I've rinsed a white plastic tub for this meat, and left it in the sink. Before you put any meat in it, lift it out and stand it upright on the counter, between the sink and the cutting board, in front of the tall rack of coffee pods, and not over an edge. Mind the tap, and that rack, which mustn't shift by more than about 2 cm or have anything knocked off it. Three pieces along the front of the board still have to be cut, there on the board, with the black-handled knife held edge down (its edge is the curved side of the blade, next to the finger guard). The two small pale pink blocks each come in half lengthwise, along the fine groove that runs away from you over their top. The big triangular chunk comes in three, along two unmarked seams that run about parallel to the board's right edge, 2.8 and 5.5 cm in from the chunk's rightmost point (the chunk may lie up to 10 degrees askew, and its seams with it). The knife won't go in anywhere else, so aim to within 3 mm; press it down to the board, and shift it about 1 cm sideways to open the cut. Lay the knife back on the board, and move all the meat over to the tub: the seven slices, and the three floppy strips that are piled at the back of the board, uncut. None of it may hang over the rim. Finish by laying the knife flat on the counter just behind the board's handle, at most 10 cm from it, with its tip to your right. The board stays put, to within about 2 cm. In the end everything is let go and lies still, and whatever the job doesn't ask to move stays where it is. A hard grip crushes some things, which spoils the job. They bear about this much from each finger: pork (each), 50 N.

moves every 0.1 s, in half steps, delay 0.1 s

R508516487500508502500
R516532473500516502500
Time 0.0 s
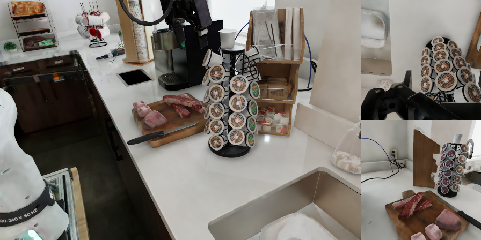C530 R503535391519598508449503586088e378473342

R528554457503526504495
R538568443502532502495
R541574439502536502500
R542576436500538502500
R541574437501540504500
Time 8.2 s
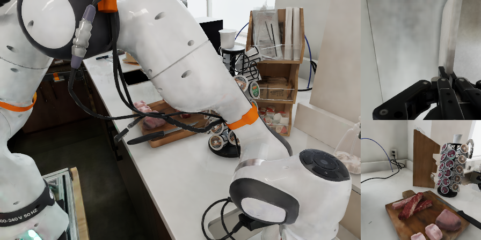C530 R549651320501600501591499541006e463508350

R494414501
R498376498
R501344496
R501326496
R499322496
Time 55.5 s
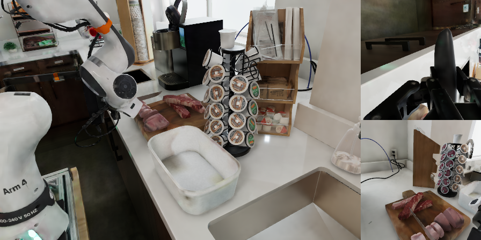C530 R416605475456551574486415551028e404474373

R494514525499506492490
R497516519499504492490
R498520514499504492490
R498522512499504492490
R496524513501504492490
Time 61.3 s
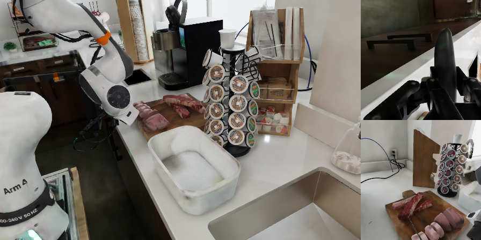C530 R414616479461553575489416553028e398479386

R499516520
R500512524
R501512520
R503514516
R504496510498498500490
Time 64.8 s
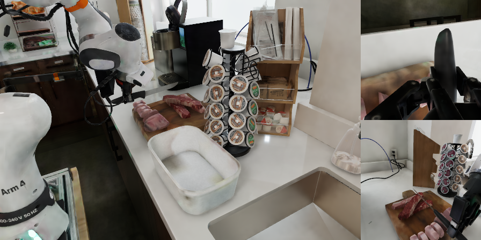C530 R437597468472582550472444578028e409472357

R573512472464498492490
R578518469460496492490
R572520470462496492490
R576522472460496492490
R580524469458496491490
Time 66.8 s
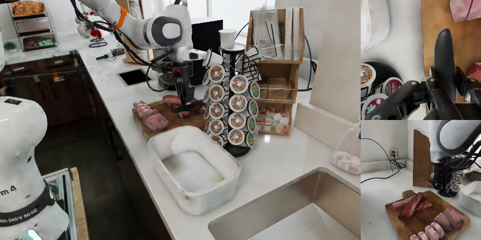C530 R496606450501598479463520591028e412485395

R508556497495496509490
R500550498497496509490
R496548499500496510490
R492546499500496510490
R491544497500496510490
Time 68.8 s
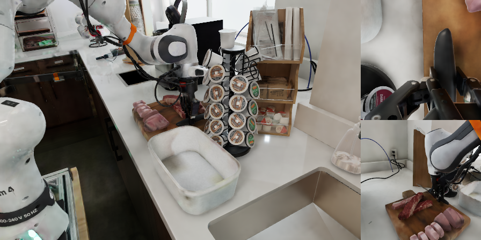C530 R498619449499597476461521589028e416492403

R498494500
hold
hold
hold
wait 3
R500500498500502500516
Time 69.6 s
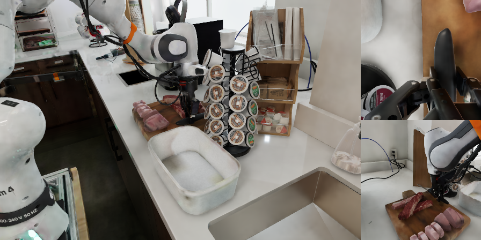C530 R498618449499597476461521589028e416492403

R500500498500502500516
R500500498500502500516
R498500498500502500509
hold
hold
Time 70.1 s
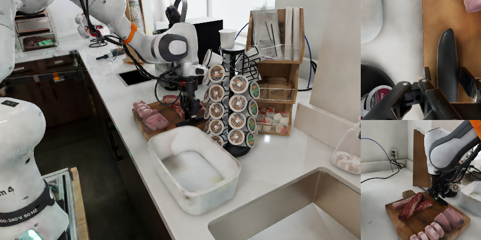C530 R498618449498597476461521589044e416492403

hold
hold
hold
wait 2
R498468502506500499500
R499438506510502498500
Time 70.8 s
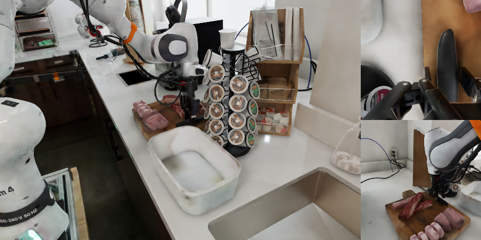C530 R498618449498597476461521590044e416491402

R477406506516502499505
R452386502520504499505
R420412495520502499516
R398444484518502499512
R387476478516500499509
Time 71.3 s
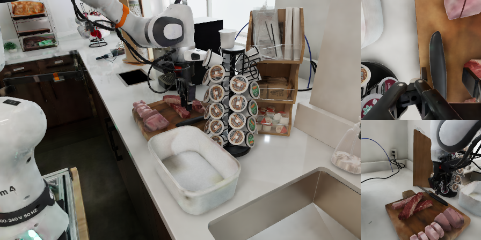C530 R492602451498599487464511593060e412483390

R391494477516500497512
R401500479514498496511
R416498483514498496511
R431496487514498496505
R450496490512500496500
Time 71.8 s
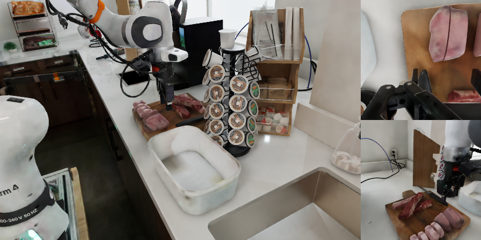C530 R474601449497600493465505594072e409476374

R460496492509500494507
R469496495509498494506
R473496498507498495506
R476498500507498495500
R480498501505498495500
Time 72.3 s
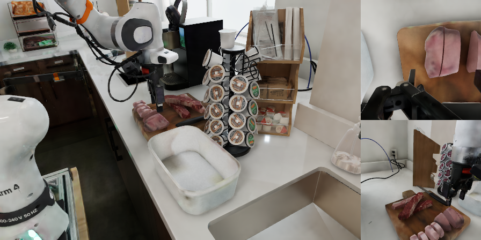C530 R468601447497600497466502594079e408474366

R482498501505498493500
R482498501505498493500
R486498502505498493500
R492498503505498495500
R498498502505498495500
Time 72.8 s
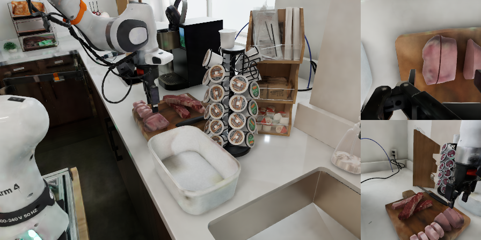C530 R464600447497600498467501594079e408473363

R503498504503498495500
R505500503503498495500
R505500503503498493500
R504500501
hold
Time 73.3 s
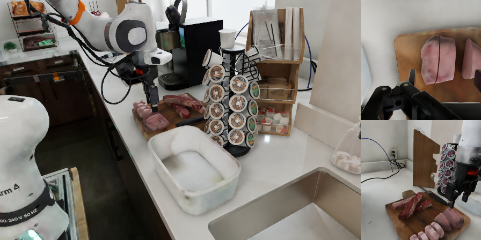C530 R465600447499600500466500594079e408473362

hold
hold
hold
hold
hold
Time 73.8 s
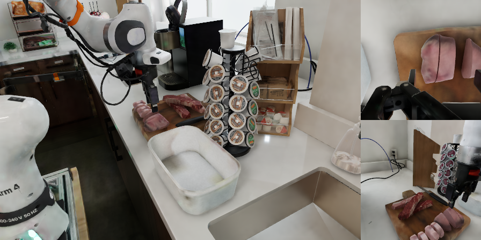C530 R465600447500600500466500594079e408473362

hold
R506526499500502500500
R512550496500504500500
R514566496
R512572498
R512570500
R511566502
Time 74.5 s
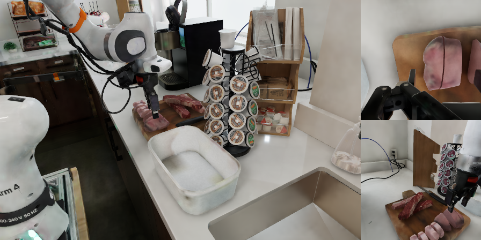C530 R465608446500600501469499595079e408474366

R511562504
R511560504
R509544505
R509530505
R507518505
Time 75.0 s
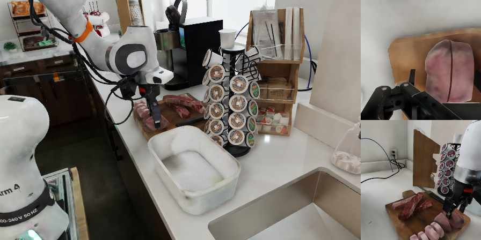C530 R466617446500600500469500595079e408475374

R507510505
R505506507500496502460
R505506505500496502460
R507506505498498502460
R509506505498498500460
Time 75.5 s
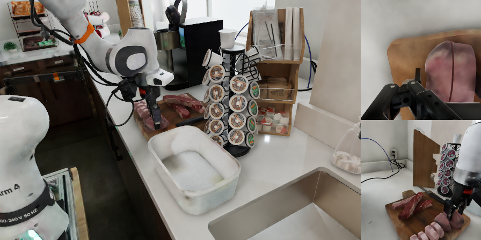C530 R465617446500600501468499595061e407476376

R508506501498500500460
R508506499498500500460
R508506499498500500460
R508506499498500500460
R508506499
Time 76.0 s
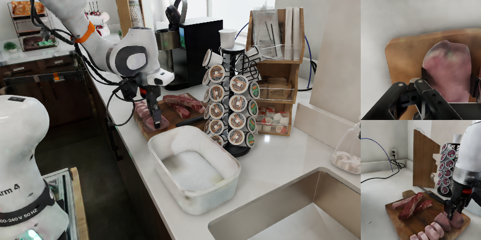C530 R465617447499600501468498595052e407476376

R508506499
R508506499
R508506499
R508476499
R506446499
R510406488
R512368476
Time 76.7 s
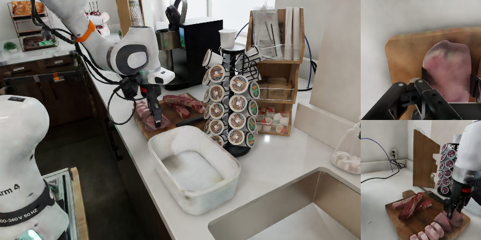C530 R467614447500600500466500594052e408475372

R512362462
R512370451
R507408454502506502490
R500444464
R496474474
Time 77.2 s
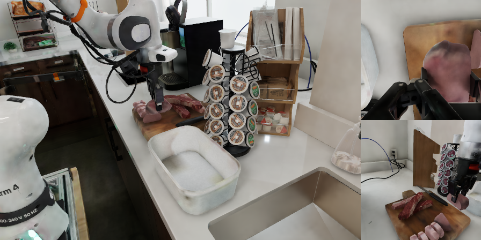C530 R470595444499600501466498594052e409473358

R493490481
R493496483496504499490
R495494485496504499490
R494492487
R495492493
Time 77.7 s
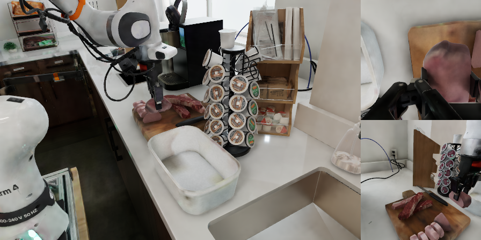C530 R470595442500600499467500594052e409472355

R493492497
R496494499
hold
hold
hold
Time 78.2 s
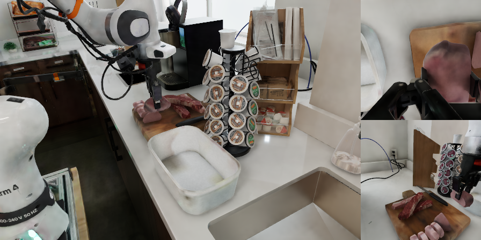C530 R469594441499600500468500595052e409472353

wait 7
R515502477500498500490
R527502453500496500490
R537502429500492500490
R541500412502488502490
R538494409502486502490
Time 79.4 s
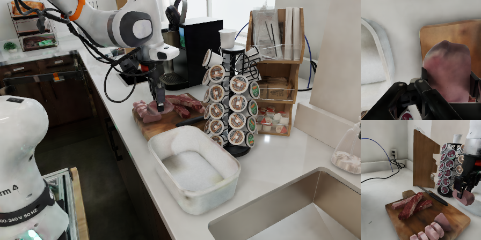C530 R474595434500600498467502594051e409473350

R536492407505486503490
R534490409505486503490
R532490412507484503490
R532492412506484501490
R532492412504484501490
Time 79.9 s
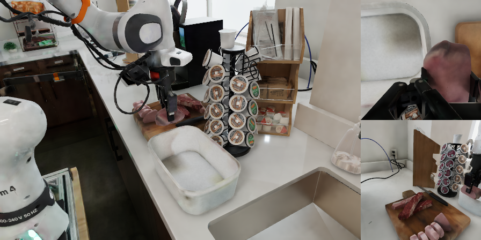C530 R483595417500600498461502592051e409473341

R531492414504484501490
R530512420504486501490
R529530427504486501490
R526542435504486501490
R520562460506488499490
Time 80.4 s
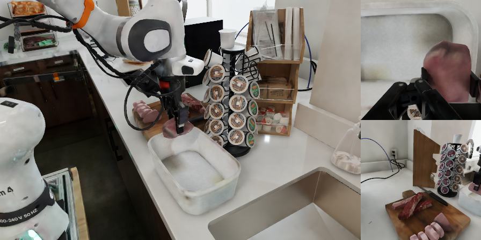C530 R488598401498600498456501590051e409474336

R515578479504492497490
R511588492502494498490e523490594
R509570503
R513564504
R517556503
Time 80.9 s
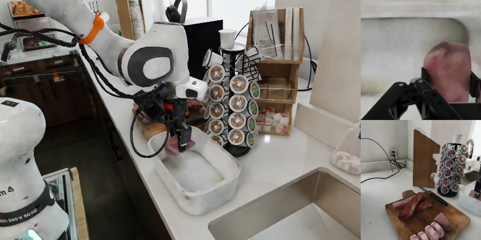C530 R488610398498600500454499589051e411474343

R516552501
R516546497
R518538497501496496490
R518532497501496496490
R516526497501496496490
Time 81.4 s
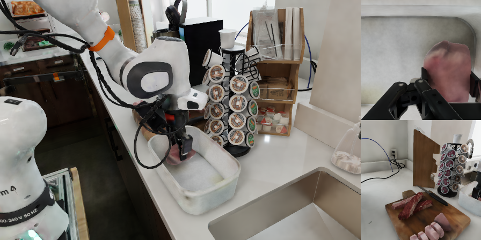C530 R488619399497600499454499589051e414474356

R516524497501498496490
R516522497501498496490
R516522497503498495490
R516520497501498494490
R514514498501496494490
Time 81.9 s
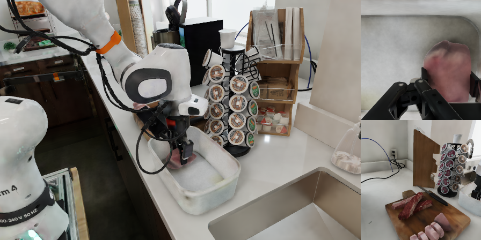C530 R489622399497600499454499589051e414474364

R512510500501496496490
R510506500503496495514
R512502502503498495511
R512502502503498495511
R512500502503498495506
